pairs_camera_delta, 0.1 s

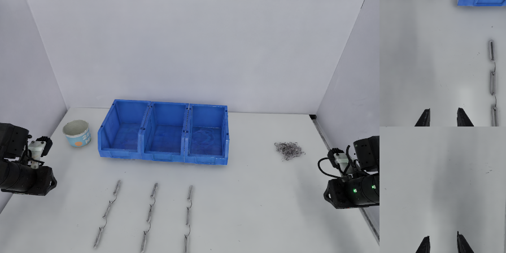R 375 182 664, -5 36 93, 100 -4 7, 30. L -379 151 676, 5 33 94, 100 5 -7, 30. Camera 706, 2 -76 -65

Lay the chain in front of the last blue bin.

R: position x=-1 y=-2 z=+1 rotation rx=+0.6 ry=+0.0 rz=+0.2 grip=+1 | L: position x=-3 y=+9 z=-4 rotation rx=-1.1 ry=-0.3 rz=+1.1 grip=-1
